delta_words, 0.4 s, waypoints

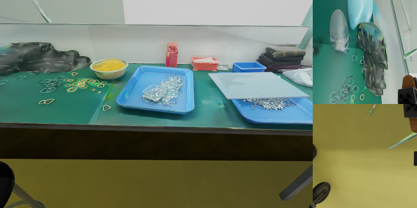R 771 916 164, -17 97 -17, -72 0 70, 13, tips -96 -83 140, -80 -92 140, -56 -107 136, -38 -90 41, -19 -109 33. L -651 -10 700, -5 81 58, -60 -49 63, 48, tips -95 74 149, -101 123 152, -77 141 150, -38 91 41, -19 109 34. Base. Camera 1162, 0 59 81, 100 0 0

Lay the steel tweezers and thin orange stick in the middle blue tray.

R right 1 down 4 tipaway 0 close 2t499500501i500500500m500501500r500500501l500500500 L down 4 tipaway 0 close 1t499499501i500500500m500500500r500500501l500500501 B500500501
